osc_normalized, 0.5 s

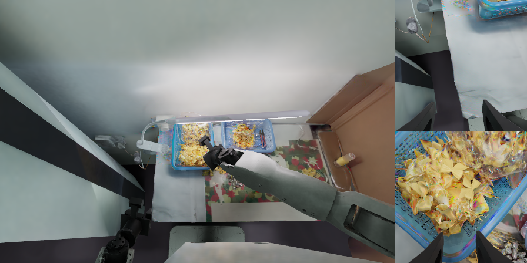R 467 13 121, 37 33 -87, 67 -75 0, 34. L 230 274 152, 63 -11 -77, -16 -99 0, 49. Base. Head 0 63. Camera 160 61 980, 45 0 -89, 1 -100 0

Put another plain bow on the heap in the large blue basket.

[-0.275, -0.365, -0.047, -0.072, 0.093, -0.034, 0.27, 0.000, 0.000, 0.000, 0.000, 0.000, 0.000, -0.10, 0.000, 0.000, 0.000, 0.000, 0.000]
